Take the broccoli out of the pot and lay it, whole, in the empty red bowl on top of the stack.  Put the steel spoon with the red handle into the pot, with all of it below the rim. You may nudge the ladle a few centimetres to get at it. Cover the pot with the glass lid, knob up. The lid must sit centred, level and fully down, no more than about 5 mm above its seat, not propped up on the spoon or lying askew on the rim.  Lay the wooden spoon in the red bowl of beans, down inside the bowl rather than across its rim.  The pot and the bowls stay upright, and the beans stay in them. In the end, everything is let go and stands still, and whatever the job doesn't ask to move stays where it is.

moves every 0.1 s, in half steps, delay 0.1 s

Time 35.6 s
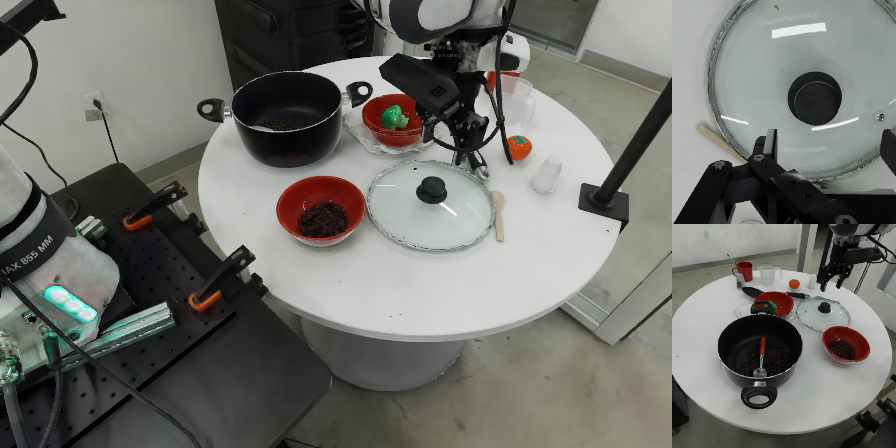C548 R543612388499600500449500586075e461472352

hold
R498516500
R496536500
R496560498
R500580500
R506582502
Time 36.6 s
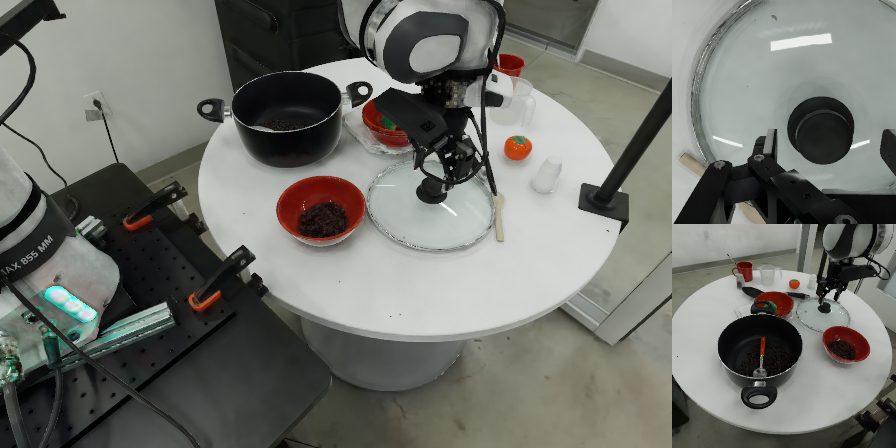C548 R540627386498600498449501586074e465480355

R513532507504500494500
R513524507504500494500
R511520507504500496500
R511514507504500496500
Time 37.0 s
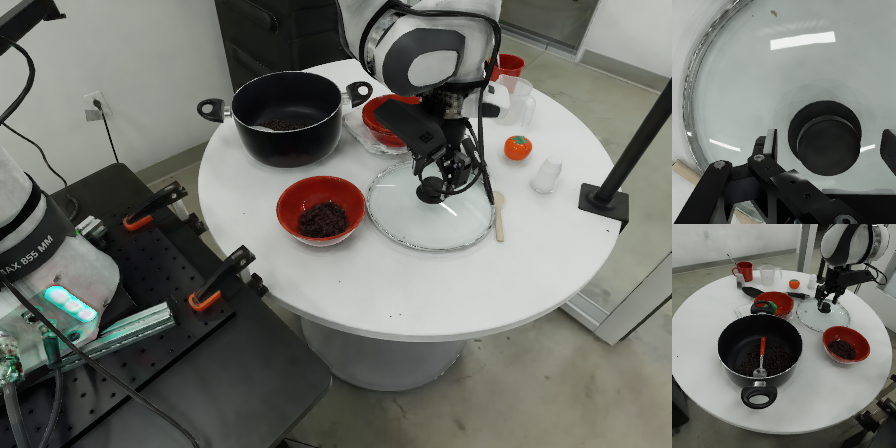C548 R540630387498600498448501586074e467482355

R511510507504500496500
R512506505504500496500
R510506505504500496500
R510506505504500496500
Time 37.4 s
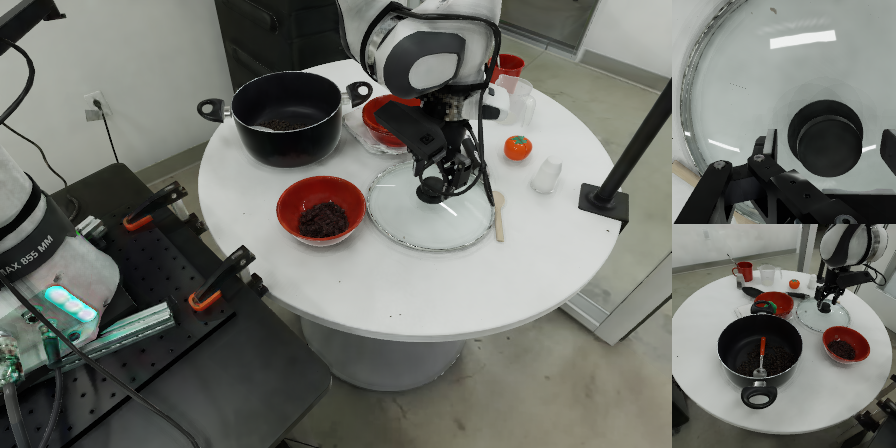C548 R541631387498600498448501586074e467483356

R508506505
R504504504
R502502502
hold
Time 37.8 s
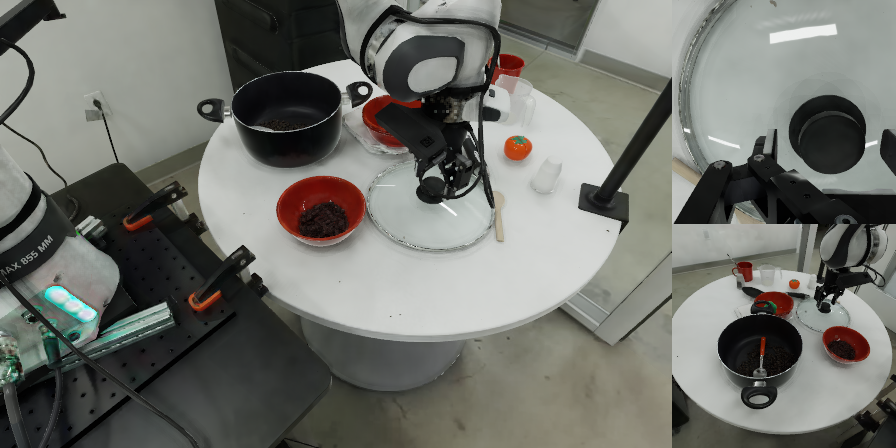C548 R542632387499600499449501586074e468484356

hold
hold
hold
R500498500500500500460
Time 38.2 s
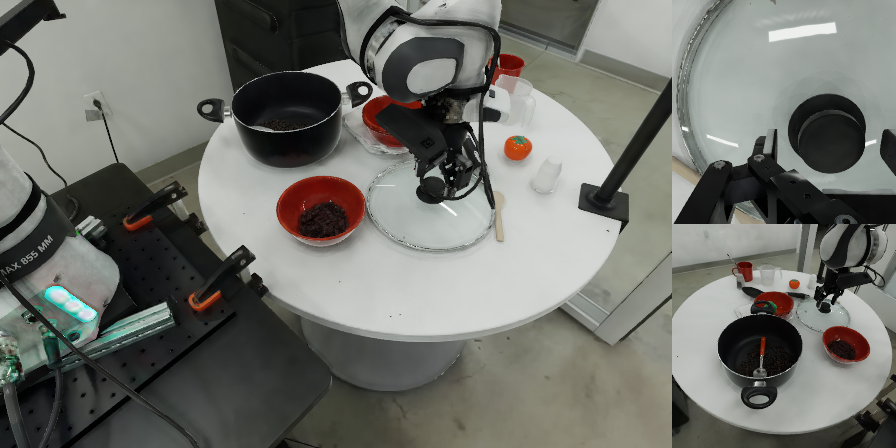C548 R542632387500600500448500586074e468484356

R500498500500500500460
R500498500500500500460
R500500500500500500460
R498500500500500500460
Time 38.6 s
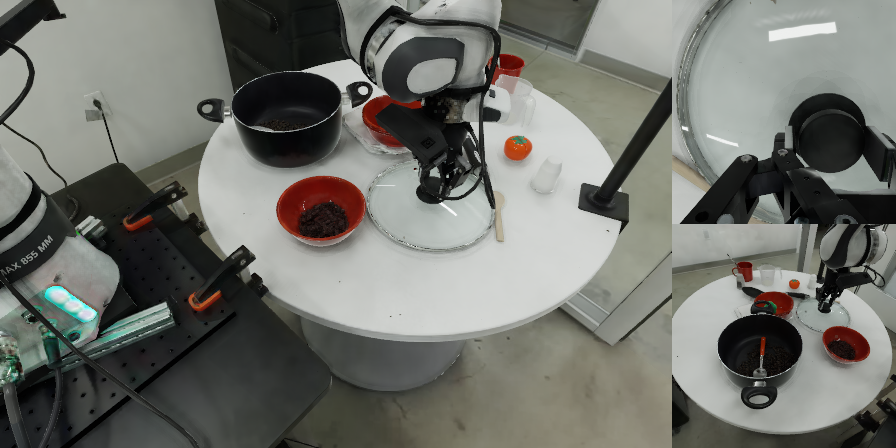C548 R542632387500600500448500586045e468484356

R498500500500500500460
R498500500500500500460
R498500500500500500460
hold
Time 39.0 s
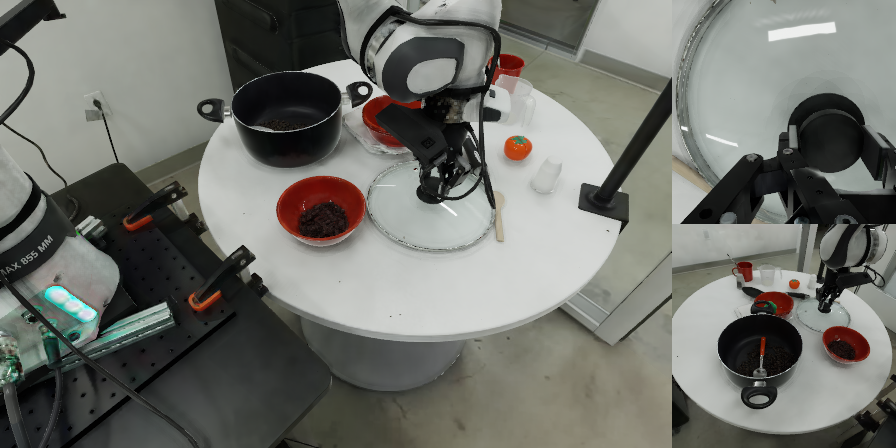C548 R542632387500600500448500586045e467483355

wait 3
R498482500
R498466500
R498430500
R498394500
R496352498
R489324493
R470324498
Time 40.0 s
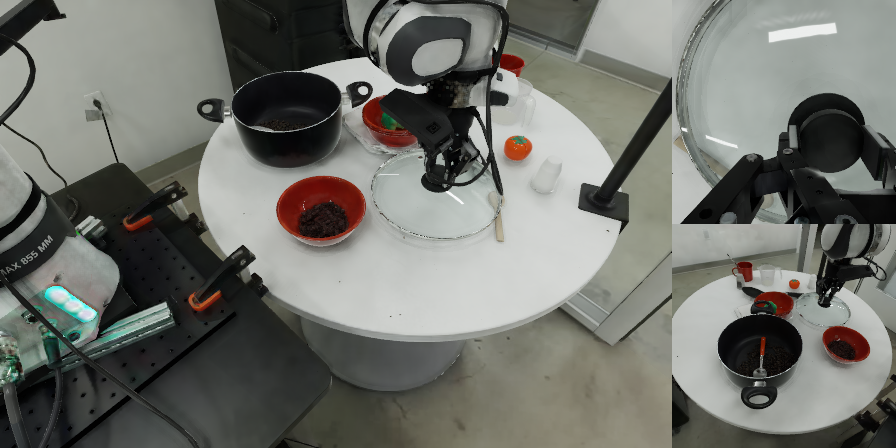C548 R544623389501600502449499586045e465479354

R454338504
R422376524494500502490
R399412540492502501490
R369446562492502501490
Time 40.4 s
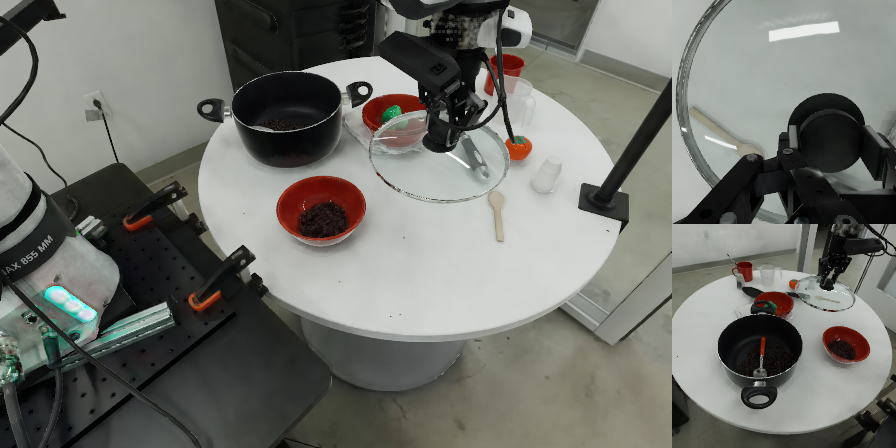C548 R541604393500600503448498585045e456467351

R352466577492502501490
R345472586494502500490
R346474592494504498490
R352472593496504496490
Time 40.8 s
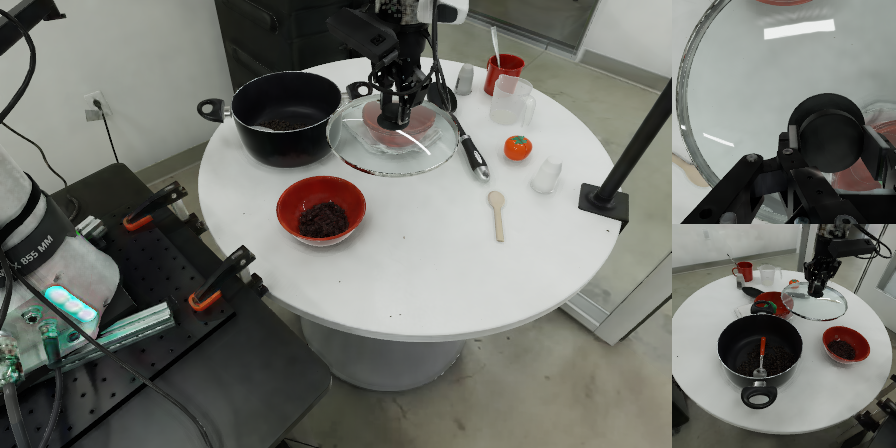C548 R520602407498600501447498585045e447463354

R356470593498504494490
R362470592498504494490
R365470590498504494490
R377470583498504494490
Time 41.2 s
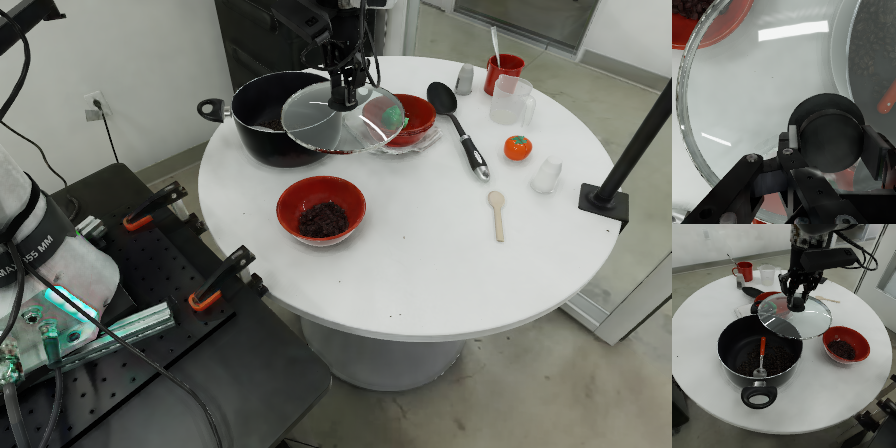C548 R498602424497600500448498585045e439461358

R388472578498504494490
R405472567498504494490
R419472558498504494490
R438472547498504494490
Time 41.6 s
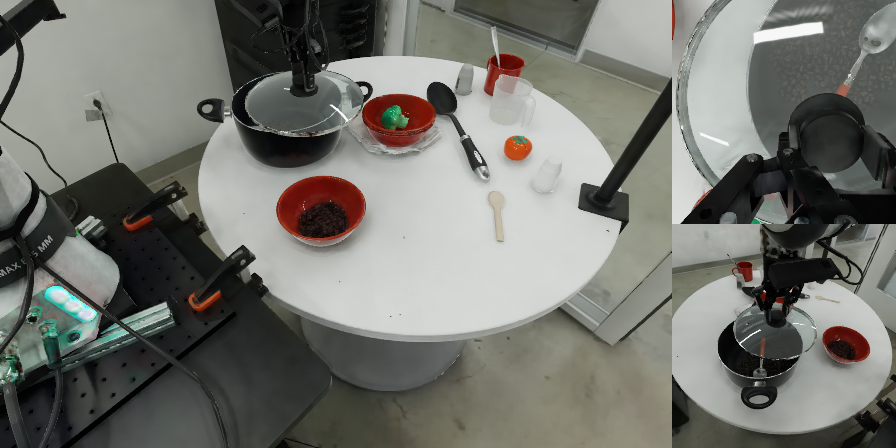C548 R477602438497600500448498585045e433460362

R453474540498504494490
R471474532498502494490
R482474527498502494490
R494476520498502494490
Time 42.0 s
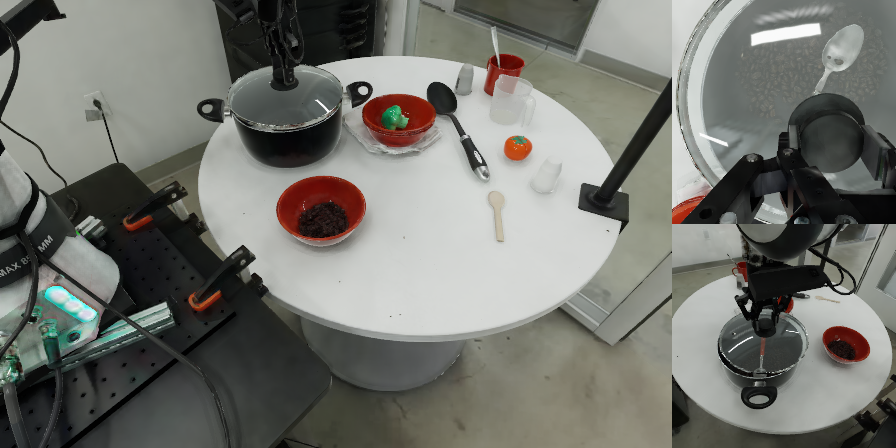C548 R469602443497600500447498585046e430460364

R499476514498504494490
R503478510498504494490
R505478508498504494490
R508478507498502494490
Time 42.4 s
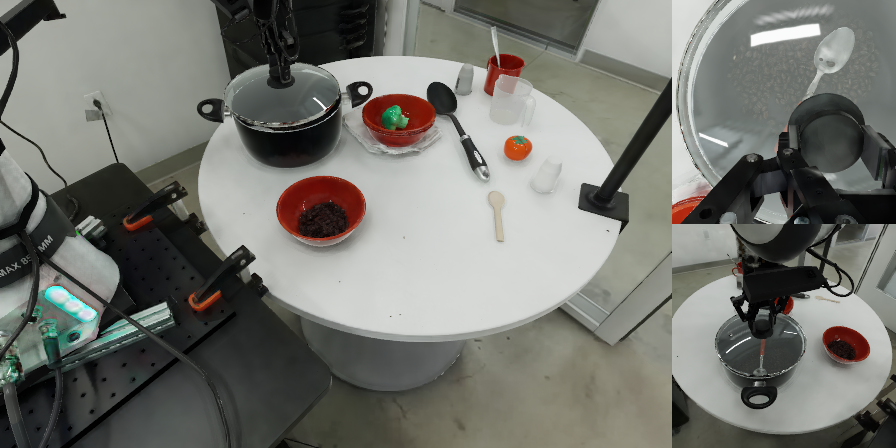C548 R468602444497600500448498585046e429460364

R508478507498502494490
R508478507498502494490
R508478507498502494490
R506480506
R504482502
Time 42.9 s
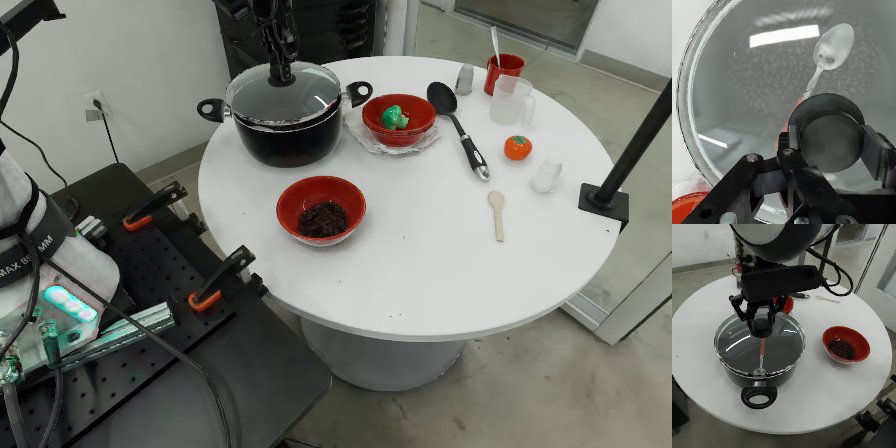C548 R469601445499600501448499586046e429460364

R502486496
R501492492
R501496492
R498500494
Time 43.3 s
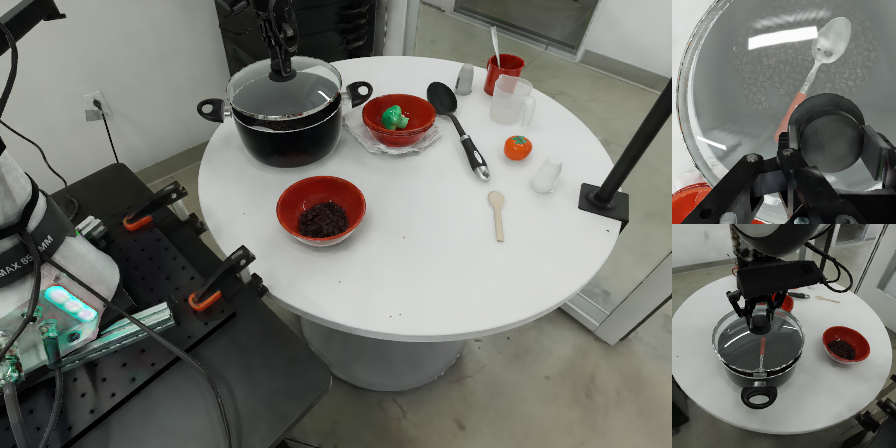C548 R469599445500600500449500586046e428460364

R498502496
hold
hold
hold
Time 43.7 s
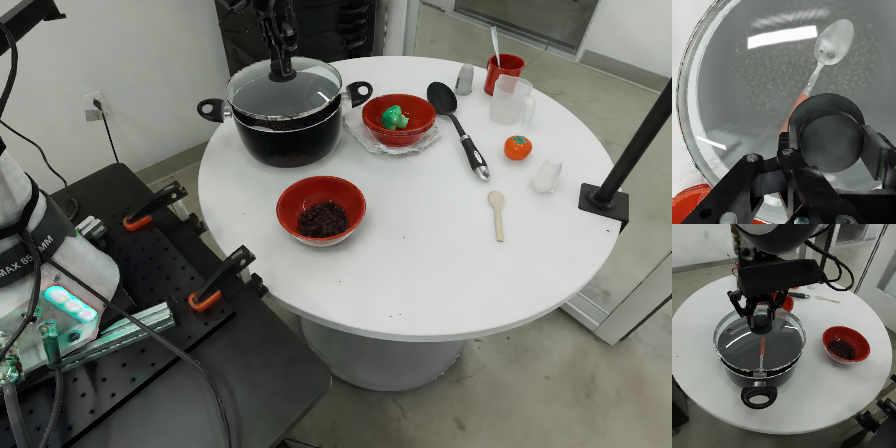C548 R469599444500600500449500586046e428459363

R500514500
R500524500
R500532500
R502538500
R502536502
R504532506
R505528510
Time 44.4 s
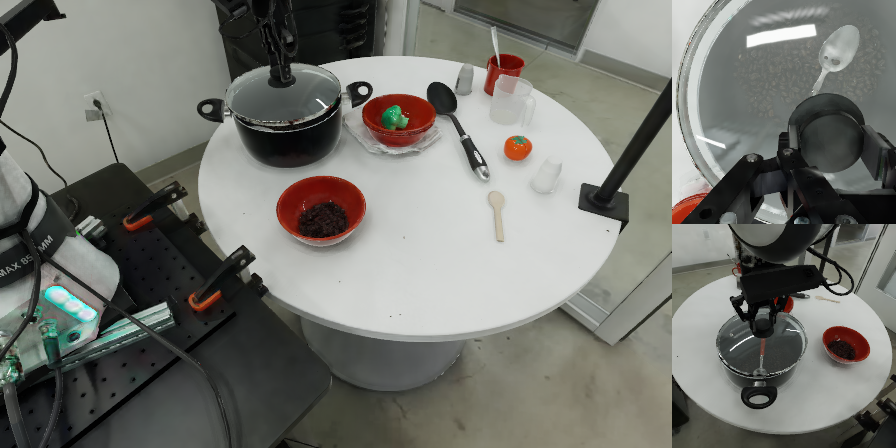C548 R468602443499600497449502586046e429460365

R507526513
R507526515
R507526515
R507524515
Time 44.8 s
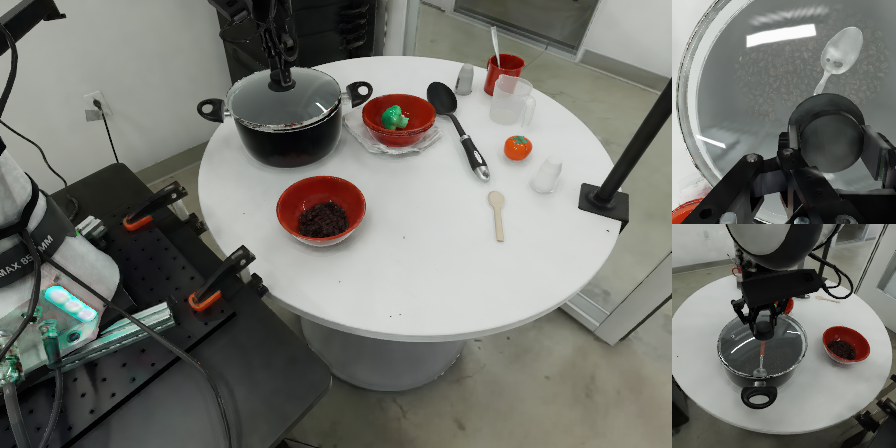C548 R468604443499600497449502586046e429461366

R507524515
R507520515
R507518515
R507516515
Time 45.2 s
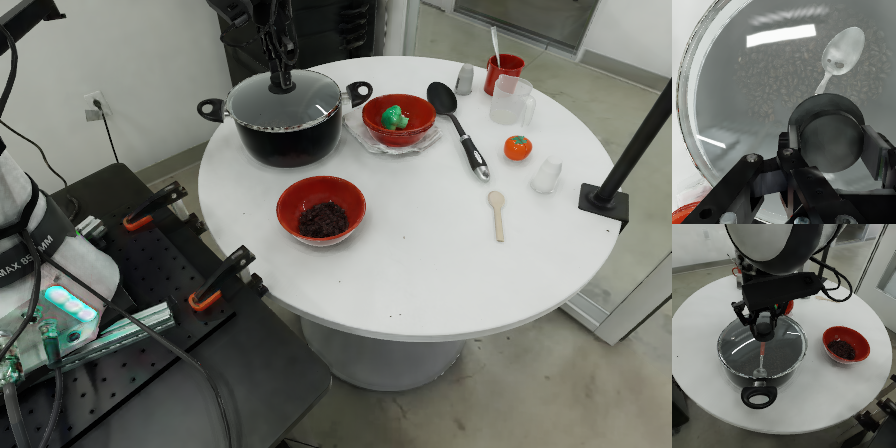C548 R468605443499600497449502586046e429462366

R507516515
R505514512
R503512508
R504508506
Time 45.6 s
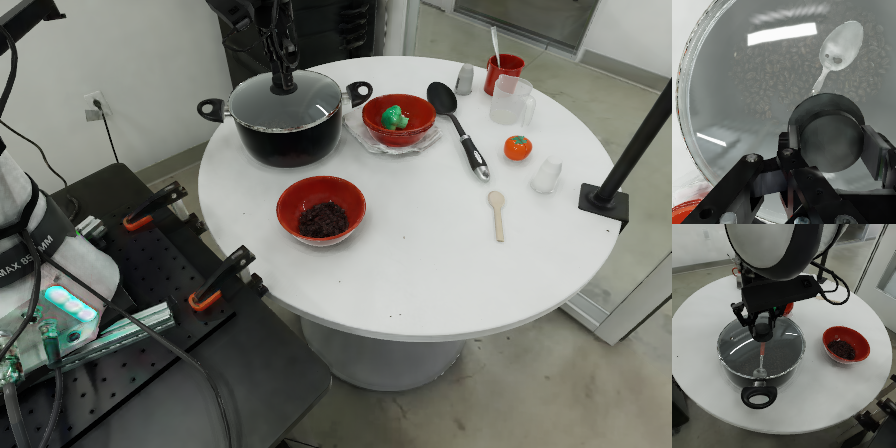C548 R469606444500600499449501586046e430463367

R502504504
R502504504
hold
hold
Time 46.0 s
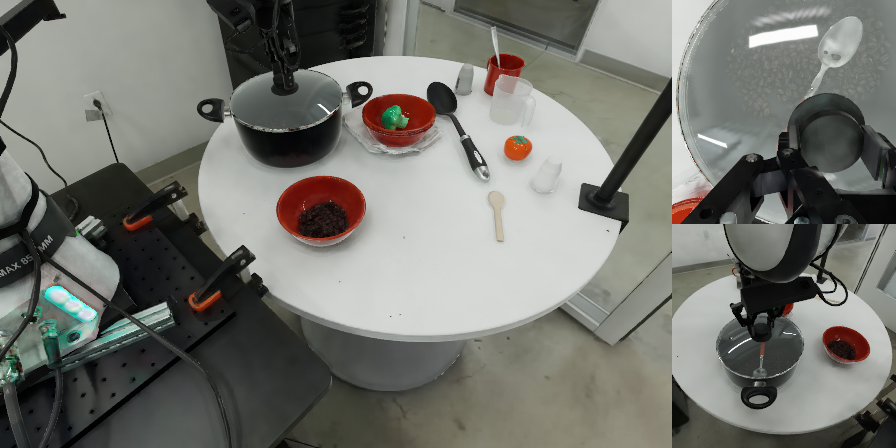C548 R470607445501600500449500586046e430463367

hold
R498502496
R498502496
R498502496
R498502496
R498502496
R498498496500500502540
R498496496500500502540
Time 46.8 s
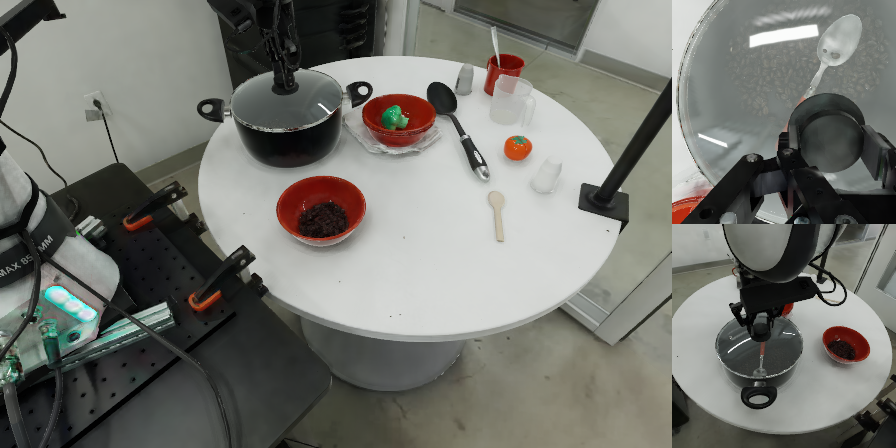C548 R470607445501600500449500586046e430463368

R498482496500500502540
R496468496500500500534
R496442496498500500525
R497418490498500502515
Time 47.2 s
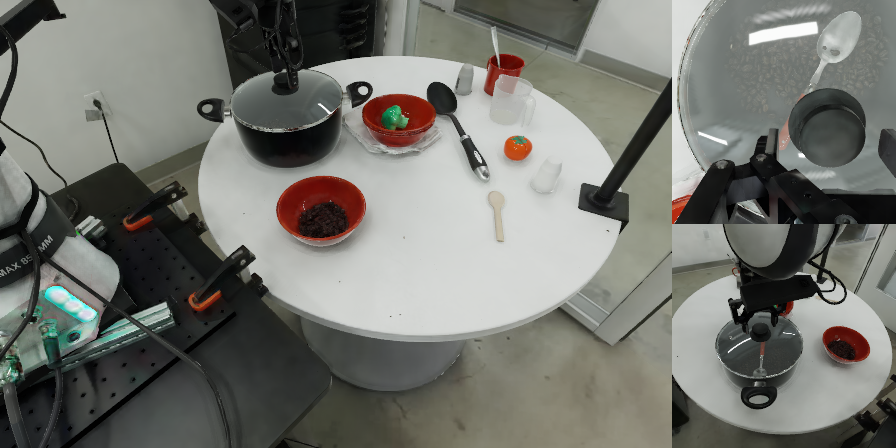C548 R470606445500600501449500586077e430463367

R514420475498496502506
R531432462498490502500
R561466439496484502500
R582496420496480502500
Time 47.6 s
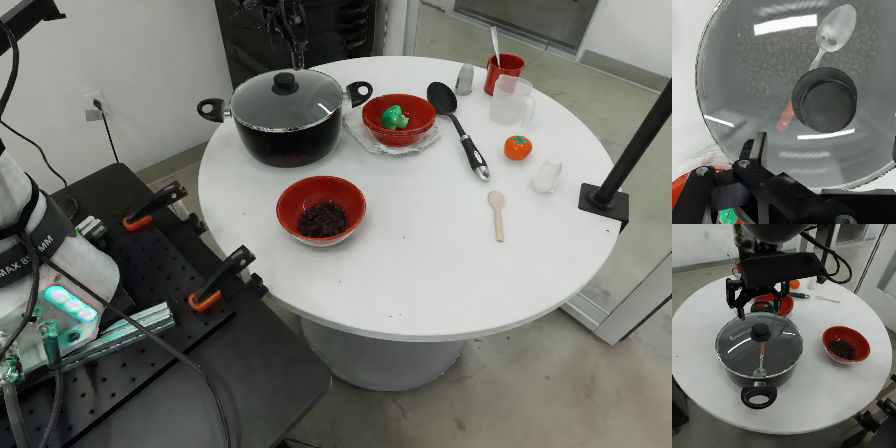C548 R474596445500600502446499584088e430459362

R608520402496474502500
R623534391496470502500
R635542390498466500500
R639546394500466500500
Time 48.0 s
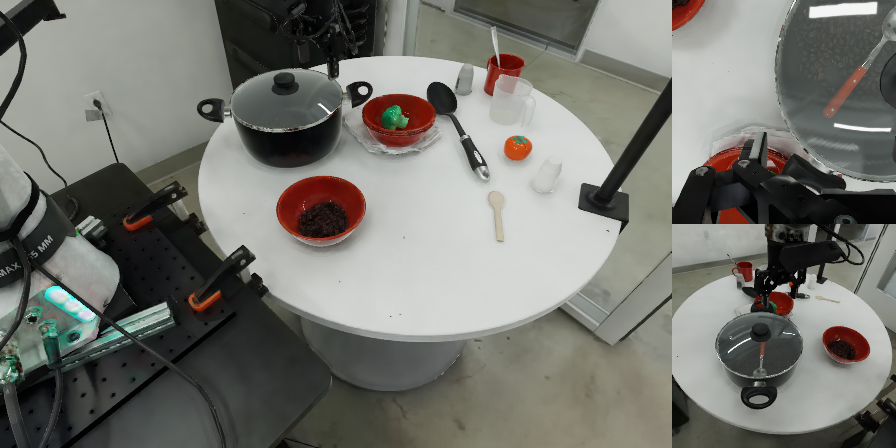C548 R494599430499600500434500575088e437460359

R642548403500464498500
R643548409500464498500
R647548415500464498500
R649548419502464498500
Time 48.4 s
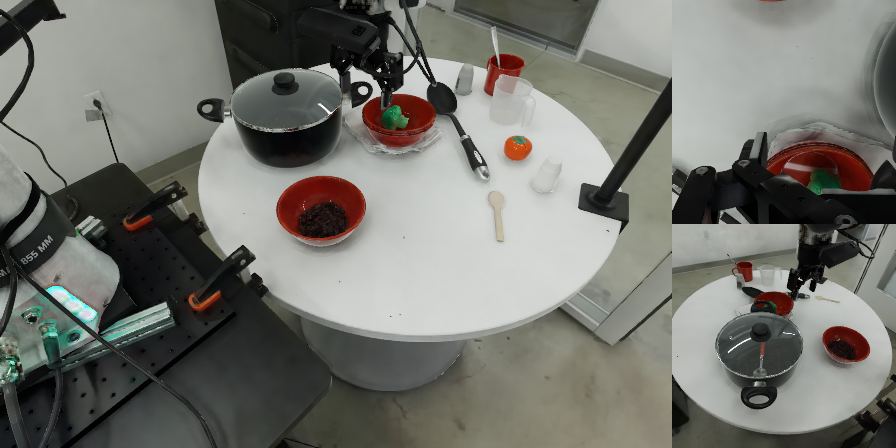C548 R516605413499600499422500562088e448464355

R653550422502464498500
R652550424502462498500
R652552424502462500500
R652552424500462500500
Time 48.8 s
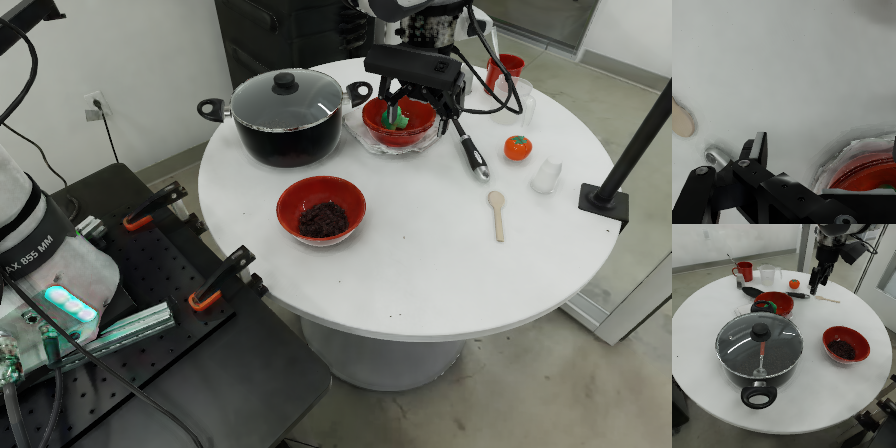C548 R539611398500600500411500546088e460472352

R648550425500464502500
R646548425498466502500
R629544438498468502500
R614540447496472502500
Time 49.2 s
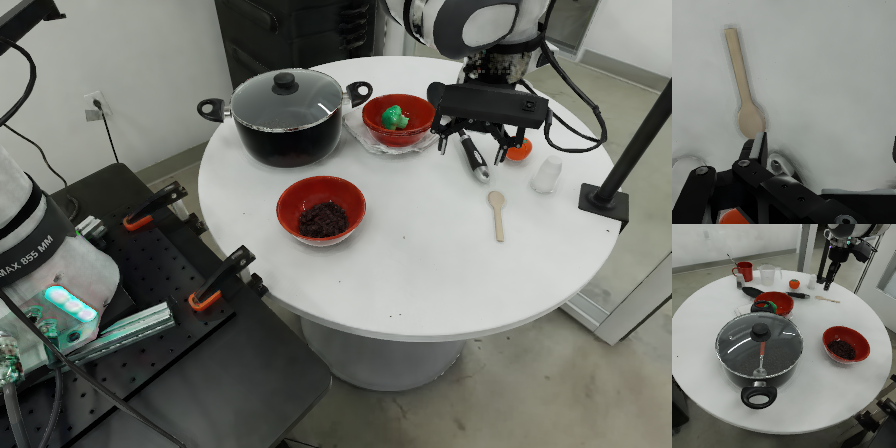C548 R560617384500600501405500531088e471482347

R587532463496476502500
R568526475496482500500
R545518487496486500500
R529512494494490500500
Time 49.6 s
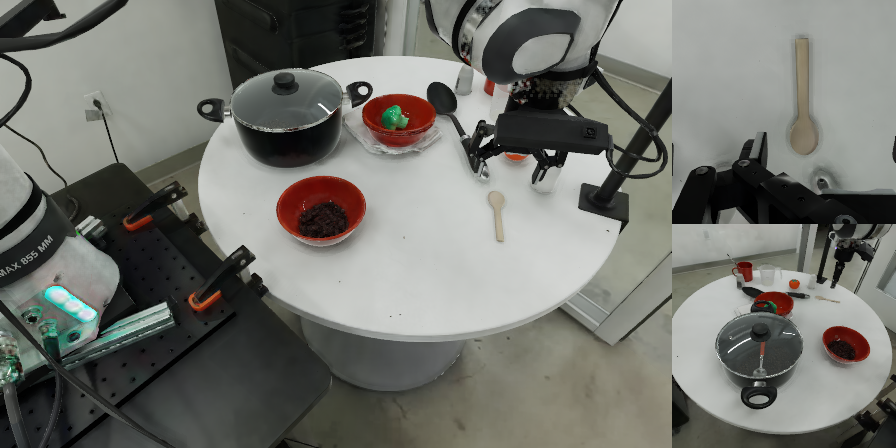C548 R571621379500600502403500523088e477490343

R514506499494494502500
R506504502494496502500
R502502502494496502500
R500502498494496502500
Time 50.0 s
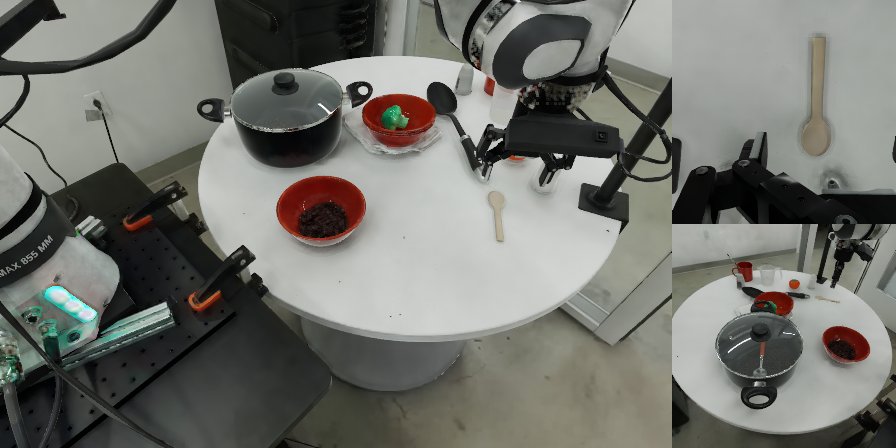C548 R574622379500600503402500521088e479493343

R498502496494496502500
hold
hold
R500516500498500500460
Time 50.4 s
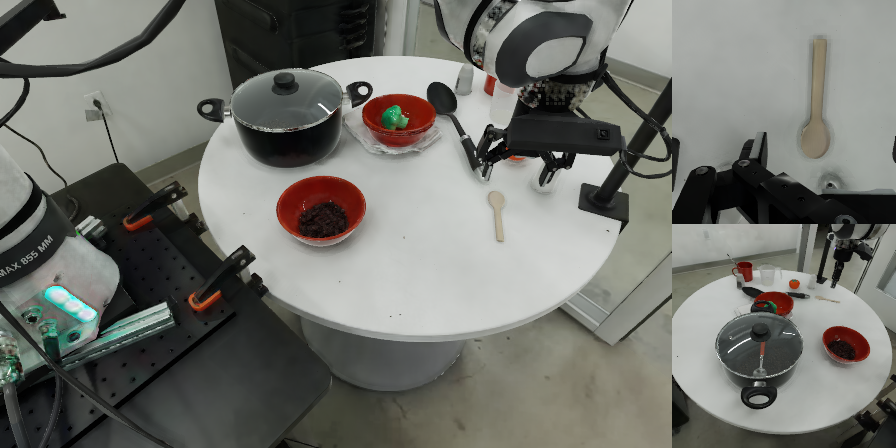C548 R573622378500600500402500519088e479494343

R500532500498502500460
R498554500500502500460
R500572502500502498460
R502572502500500498466
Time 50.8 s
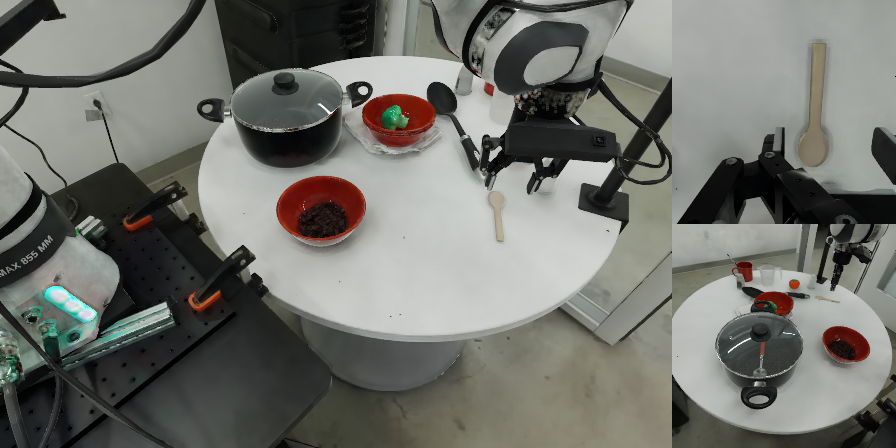C548 R572626378498600499402498518059e480497343

R508568505500500496476
R512554505502500494486
R513540507503500492500
R513528507503500492500
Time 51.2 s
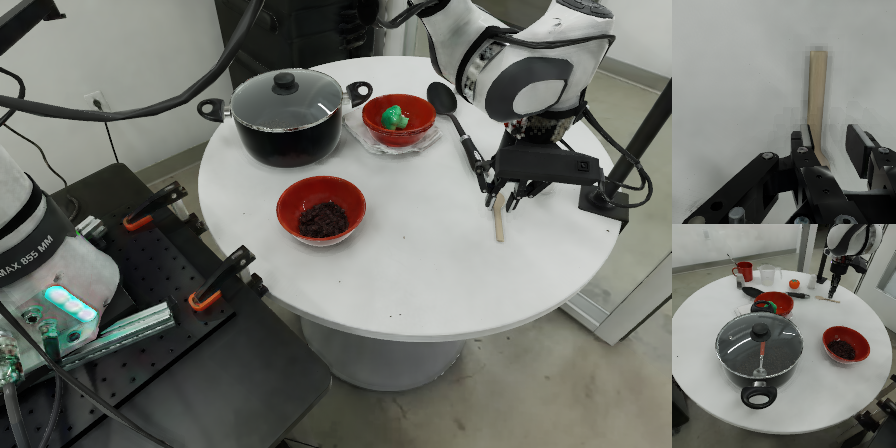C548 R571637377497600499402497518030e482503344

R513518507502500494500
R512512505502500494500
R512510505502500494500
R510508505502500494500
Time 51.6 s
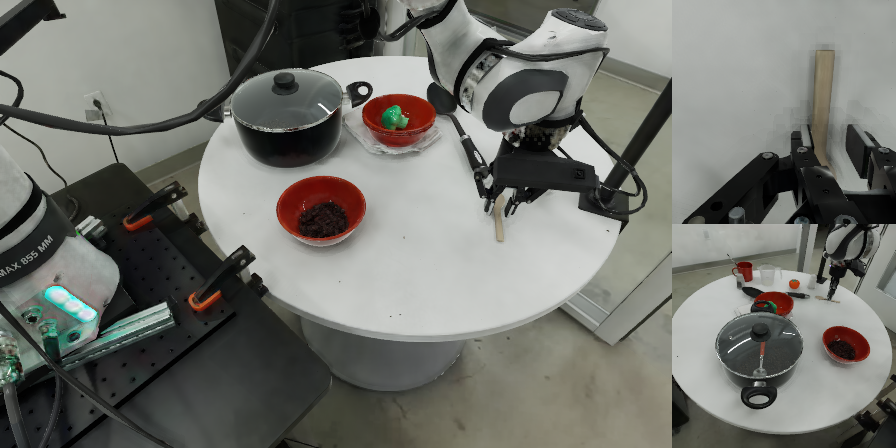C548 R572639378497600499402498518030e483506344

R510510505502500494500
R510510505502500494500
R510510505502500494500
R510510503502500494500
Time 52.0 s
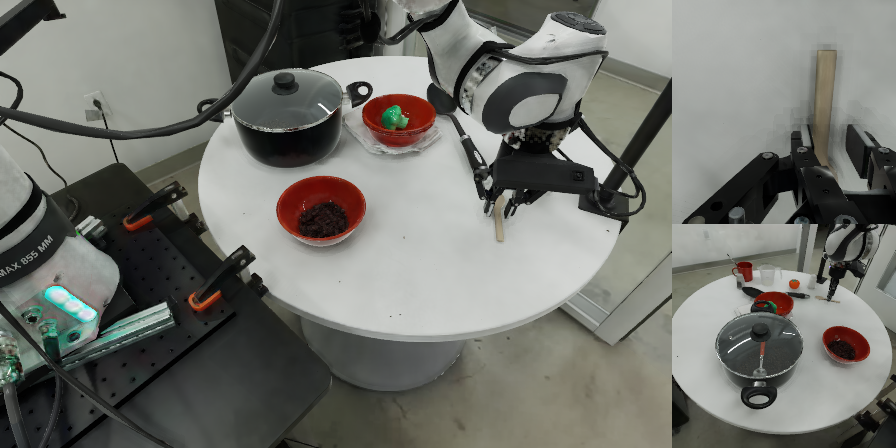C548 R572640378497600499402498518030e483507344

R510510503502500494500
R510508503502500494500
R510506505502500494500
R510504505502500494500
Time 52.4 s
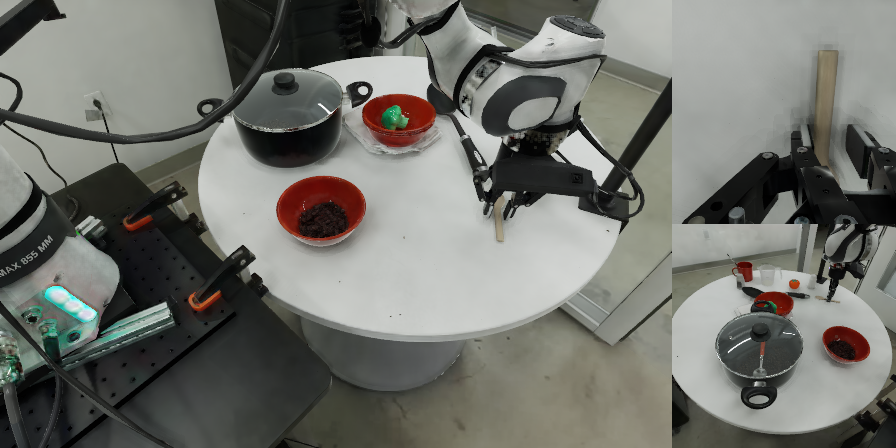C548 R572641378497600499402497518030e483507344

R508502503502500494500
R508502503502500494500
R508502503502500494500
R506502502
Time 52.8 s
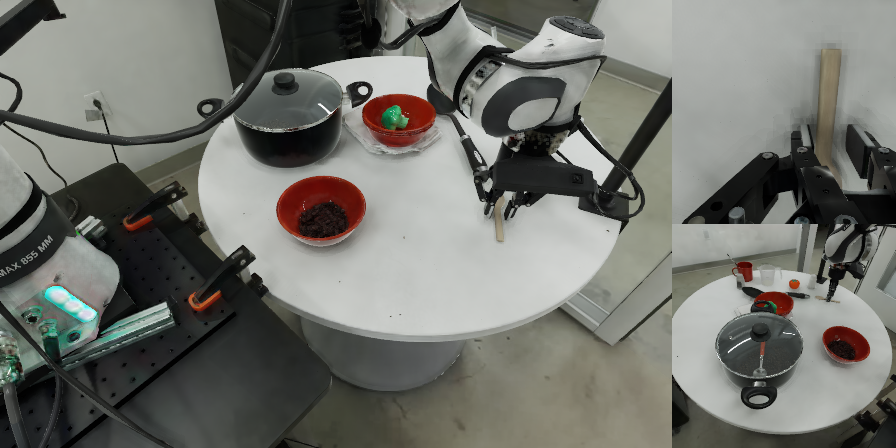C548 R572641378498600499402498518030e483508345

hold
hold
R496498500
R496498498
